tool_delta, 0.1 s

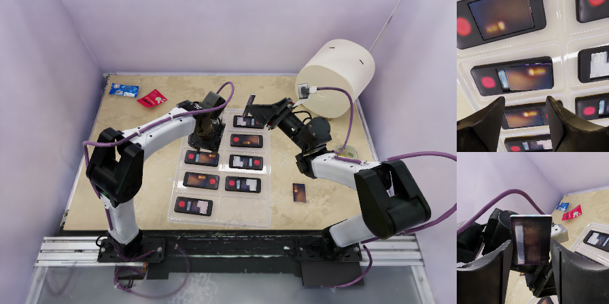R 78 586 476, -69 -23 68, 36 71 60, 44. L -71 778 441, 7 95 31, 96 1 -27, 48. Camera 859, 0 88 48, 100 -1 0

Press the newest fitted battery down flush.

R500500500500500500486 L506506478483504541501
